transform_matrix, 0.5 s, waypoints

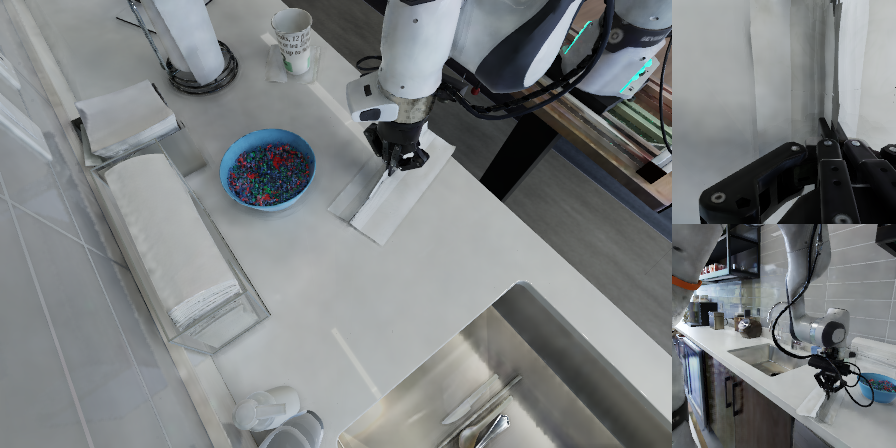R 531 -53 191, -1 1 -100, -30 95 1, 2. Camera 837 218 739, -24 -37 -90, -83 55 0
matrix: -0.953 -0.303 -0.015 0.531 -0.303 0.953 0.010 -0.053 0.011 0.014 -1.000 0.191; gripper: 0.002

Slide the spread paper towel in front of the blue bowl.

matrix: -0.990 -0.143 -0.002 0.532 -0.143 0.990 -0.003 -0.104 0.002 -0.002 -1.000 0.191; gripper: 0.000
